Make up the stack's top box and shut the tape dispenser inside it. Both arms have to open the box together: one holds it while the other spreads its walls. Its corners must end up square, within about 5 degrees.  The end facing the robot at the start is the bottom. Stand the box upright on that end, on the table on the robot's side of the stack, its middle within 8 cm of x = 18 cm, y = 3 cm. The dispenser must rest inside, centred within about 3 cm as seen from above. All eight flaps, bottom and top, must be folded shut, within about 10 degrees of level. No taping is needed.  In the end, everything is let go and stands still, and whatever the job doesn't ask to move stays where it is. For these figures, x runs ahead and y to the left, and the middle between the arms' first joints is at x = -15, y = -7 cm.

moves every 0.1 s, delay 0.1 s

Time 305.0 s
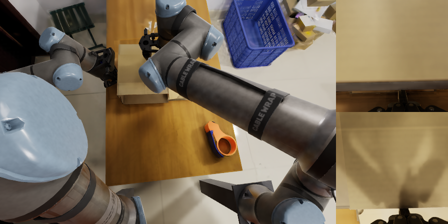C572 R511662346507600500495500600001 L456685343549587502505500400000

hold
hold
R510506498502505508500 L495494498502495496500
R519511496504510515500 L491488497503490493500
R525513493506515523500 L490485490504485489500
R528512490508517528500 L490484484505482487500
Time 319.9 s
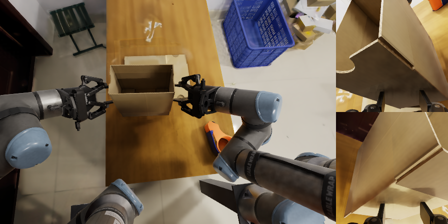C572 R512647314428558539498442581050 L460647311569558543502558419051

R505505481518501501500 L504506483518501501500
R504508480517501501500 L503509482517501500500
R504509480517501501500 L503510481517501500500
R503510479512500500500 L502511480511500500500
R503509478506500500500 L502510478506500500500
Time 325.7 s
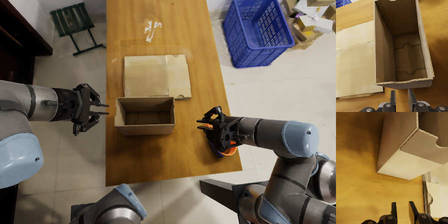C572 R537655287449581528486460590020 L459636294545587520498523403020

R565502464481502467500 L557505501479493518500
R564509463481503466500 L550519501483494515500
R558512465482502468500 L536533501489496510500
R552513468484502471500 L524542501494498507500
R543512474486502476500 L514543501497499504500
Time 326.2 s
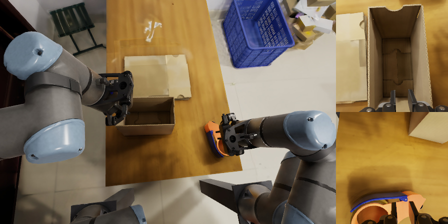C572 R555656277479597512479484596020 L474638294528596503503502400020

R535510478488502480500 L508542500
R524507485492501486500 L504531500
R515505491495501491500 L501520500
R508503495497500495500 L500512500
R504502498499500497500 L499506500
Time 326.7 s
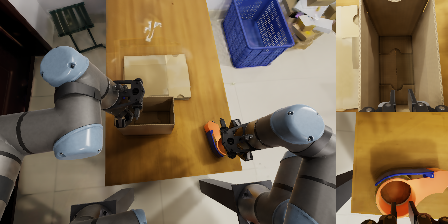C572 R565659270498600501478499598020 L477648294526597501503501400020

R502501499 L499504500
L498502500
L499501500
hold
hold
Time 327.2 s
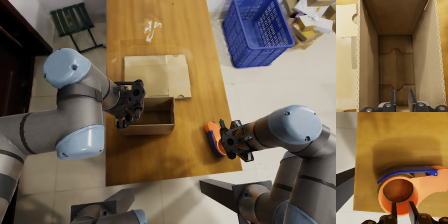C572 R565659270500600500478500598020 L477650294526597501503500400020

hold
hold
R502510501 L500499502500500500540
R504520501500498500500 L500499503500500500540
R505531501 L500499503500500500540
R505540501500497500500 L500500503500500500540
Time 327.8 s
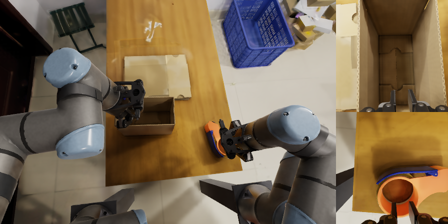C572 R566661270500600500478500598020 L477650294526597501503500400026

R504539500 L500500502500500500540
R503536500 L500500501500500500540
R503532500 L500500501500500500528
R502528500 L500499501500500500527
R502525499 L500499501500500500520
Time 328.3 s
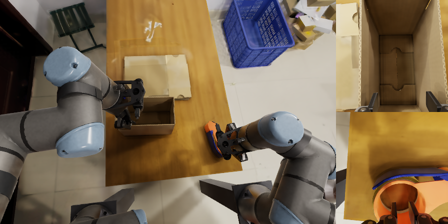C572 R566672270500600501476499597020 L477650294526597501503500400080

R502524499 L500499501500500500508
R501518499
R501512499
R501507500
R501504500
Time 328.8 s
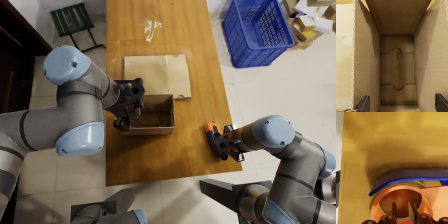C572 R567677270500600501476499597020 L477650295526597501504500400088

R501502500
R501502500
hold
hold
hold
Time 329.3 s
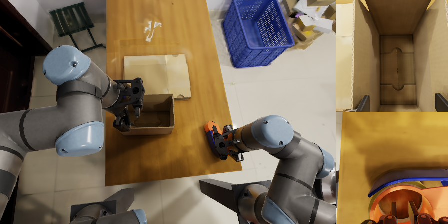C572 R567678270500600501476500597020 L477650295526597501503500400088

hold
R500499500500500500540
R500499500500500500540
R500499500500500500540
R500499500500500500540
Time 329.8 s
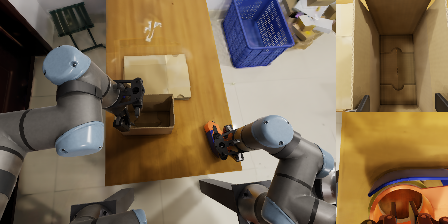C572 R567678270500600500476500597036 L477650295526597501503500400088

R499499500500500500540
R499499500500500500540
R499499500500500500540
R499500500500500501540
R499500500500500501540
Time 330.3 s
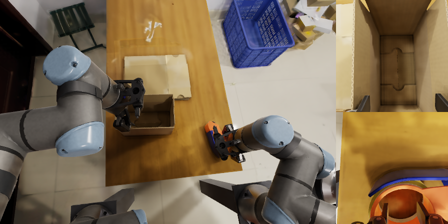C572 R567678270500600500476500597042 L477650295526597501503500400088

R499500500500500500540
R500500500500500500540
R501501500500500500540
R501501500500500500540
R501501500500500500540
R501501500500500500540
R501501499500500500540
R501500499499500500540
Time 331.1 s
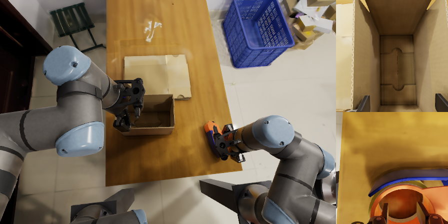C572 R567678270500600500476500597042 L477650295526597501503500400088

R500500500500500500540
R500500500500500500540
R500500500500500500540
R500500500500500500540
R499489500500500500540 L500490500
R499479500500500500540 L499480500
R497464500500496500540 L498467499
R494452500500492500540 L498457500
R490436500500484500540 L491453500500500497500
R486423500500476500540 L484452500501500495500
R483412499500470500540 L466460499501500488500
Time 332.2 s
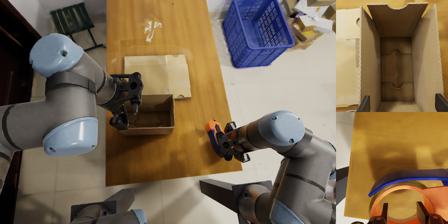C572 R566667270500600500470500595042 L476641294526597500503500400088

R481404499500466500540 L450469499501500482500
R479399499500463500540 L438481499501500478500
R479397499500462500540 L432491499501500475500
R465412505500461500540 L440506499502500477500
R452427512500461501540 L450519499502499480500
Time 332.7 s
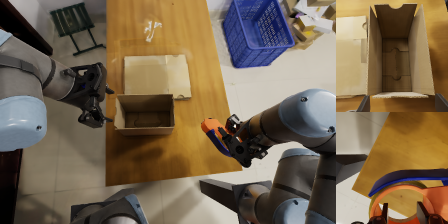C572 R559637270500600500436500577042 L460633294545589500503499400088

R436453521500463500540 L464525499502499485500
R425474527500465500540 L475528499501499489500
R417489532500467500540 L485522499500500492500
R412498534500468501540 L492515499500500495500
R410503536500469501540 L496509500
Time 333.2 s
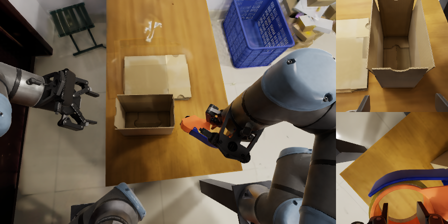C572 R541626276501600500414501551042 L451639294556583502503500400088

R409506536500469501540 L498504500
R410507536500470501540 L499502500
R411507535500470500540
R418507533500472500540
R424506530500474500540
